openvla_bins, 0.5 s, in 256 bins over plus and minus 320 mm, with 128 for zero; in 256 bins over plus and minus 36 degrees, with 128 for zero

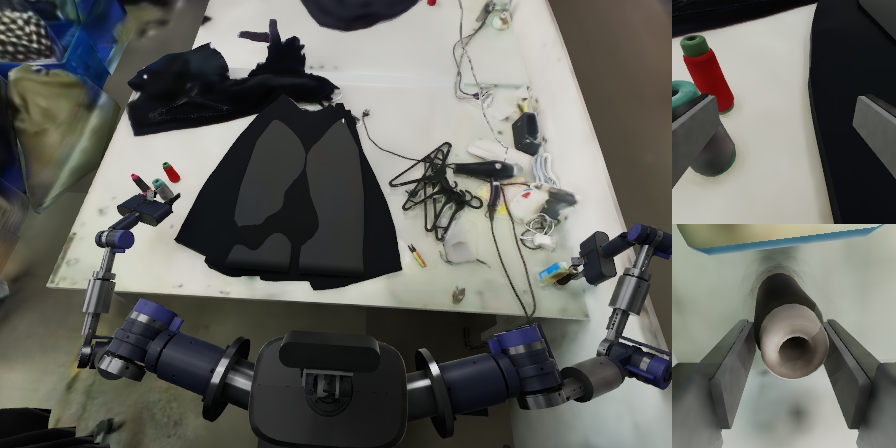R 856 174 1311, -1 48 88, 16 -86 48, 34. L -645 -118 1404, 29 -54 79, 95 29 -15, 74. Camera 1327, 1 -47 -88

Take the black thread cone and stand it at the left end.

131 96 124 129 128 128 0 179 123 112 124 138 152 208
